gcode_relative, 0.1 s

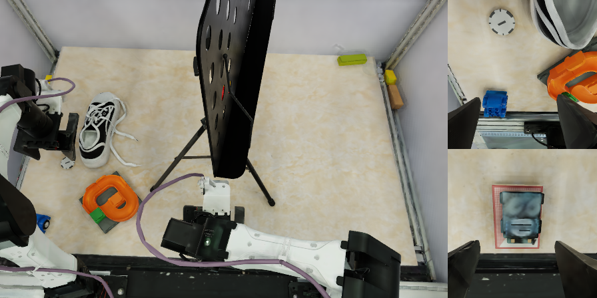R 137 -12 86, 52 -1 -85, 0 -100 1, 82. L 317 404 132, 9 2 -100, 1 -100 -1, 83. Camera -7 -29 884, 42 0 -91, 3 -100 1

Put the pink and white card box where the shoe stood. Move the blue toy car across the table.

T1 G91 G1 X0.0 Y0.0 Z0.0 A0.0 B0.0 C0.0 S82.5
T2 G91 G1 X-12.9 Y5.9 Z-2.6 A0.1 B0.9 C-0.9 S82.8
